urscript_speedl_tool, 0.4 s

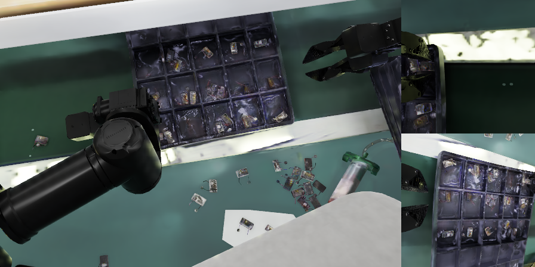R 241 708 411, -52 84 16, -25 -34 91, 20. L -106 809 284, 7 99 15, -16 -14 98, 21. Camera 861, 0 94 34, 100 0 0

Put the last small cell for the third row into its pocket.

speedl(in_tool([0.000, 0.000, 0.000, 0.00, 0.00, 0.00]), a=5) # right
rq_move(202) # right
speedl(in_tool([-0.001, 0.004, -0.002, -0.01, 0.00, -0.01]), a=5) # left
rq_move(229) # left
